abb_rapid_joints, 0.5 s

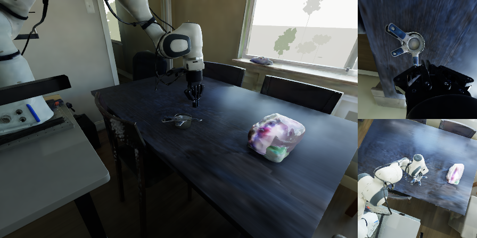R joints -18 45 -8 -98 -4 145 59, 608 -314 113, -1 -15 -99, 98 17 -4, 11. Camera 51 -855 482, 55 66 -50, 77 -64 -1
MoveAbsJ [-18.0,44.8,-8.0,-97.6,-4.0,145.0,59.3], vmax, fine, tool0;
g_MoveTo 11.3;

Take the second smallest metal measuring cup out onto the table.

MoveAbsJ [-17.2,46.7,-10.4,-97.3,-5.5,144.1,58.0], vmax, fine, tool0;
g_MoveTo 50.6;
